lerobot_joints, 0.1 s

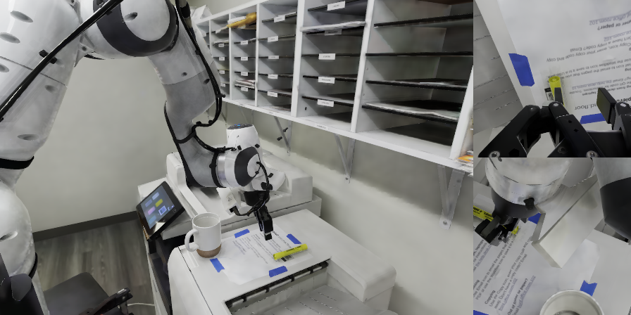R joints 0 29 -2 -124 -20 164 50, 608 -27 87, 19 -12 -97, 58 82 1, 44. Camera -6 -462 586, 70 63 -33, 66 -75 -1
{"j1.pos": -0.4, "j2.pos": 28.9, "j3.pos": -2.3, "j4.pos": -124.0, "j5.pos": -20.0, "j6.pos": 164.1, "j7.pos": 50.3, "grip.pos": 50}

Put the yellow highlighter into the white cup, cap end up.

{"j1.pos": -0.8, "j2.pos": 30.4, "j3.pos": -3.9, "j4.pos": -124.9, "j5.pos": -23.5, "j6.pos": 169.5, "j7.pos": 47.0, "grip.pos": 50}
